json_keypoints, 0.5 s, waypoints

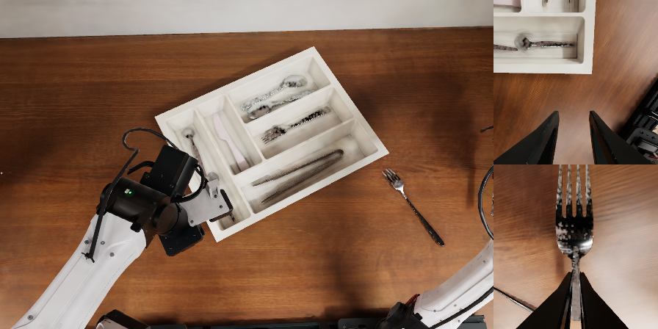R 315 -528 63, -1 1 -100, -27 -96 0, 9. L 202 135 137, 8 -18 -98, -90 -44 0, 35. Camera 27 35 894, 37 -2 -93, -3 -100 0
{"right": {"points": [317.0, -529.2, 183.4, 319.2, -514.5, 63.4, 311.3, -542.4, 63.3]}, "left": {"points": [192.3, 155.7, 254.7, 177.8, 122.6, 137.1, 227.1, 146.8, 137.0]}}

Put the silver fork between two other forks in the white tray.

{"right": {"points": [341.6, -456.4, 239.7, 350.5, -451.0, 119.7, 341.9, -469.1, 120.0]}, "left": {"points": [193.6, 155.3, 254.8, 178.1, 122.1, 137.1, 228.5, 146.8, 136.9]}}
